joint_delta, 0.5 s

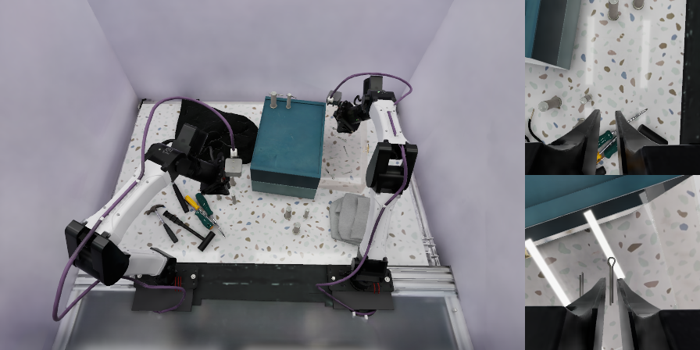R joints -5 133 122 -58 -33 -64, 527 -280 109, 36 52 -77, 89 -44 12, 13. L joints -26 75 70 -59 39 52, 217 106 202, 3 -71 -70, -100 -4 0, 14. Camera -184 -15 979, 50 2 -87, 2 -100 -1

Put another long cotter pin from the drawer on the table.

R499501493501523500487 L500500500500500500499
